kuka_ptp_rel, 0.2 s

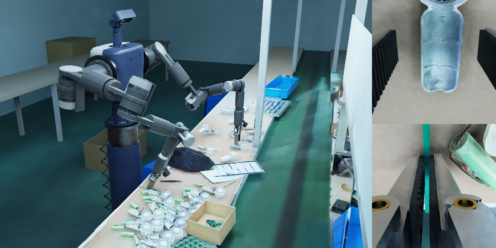R joints -8 70 -26 -84 110 72 59, 274 -251 18, -42 1 -91, -3 -100 0, 3. L joints -126 -79 127 -88 -31 111 -41, 543 347 45, -1 0 -100, 3 -100 0, 51. Camera 948 -1613 872, -32 88 -34, 94 34 0

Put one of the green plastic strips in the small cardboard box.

R: PTP_REL {A1 0.76, A2 -0.11, A3 0.25, A4 -0.14, A5 0.92, A6 0.93, A7 -0.08}
R: GRIP(1.9)
L: PTP_REL {A1 -2.17, A2 -3.73, A3 -0.95, A4 1.41, A5 1.86, A6 3.32, A7 -10.42}
L: GRIP(53.6)
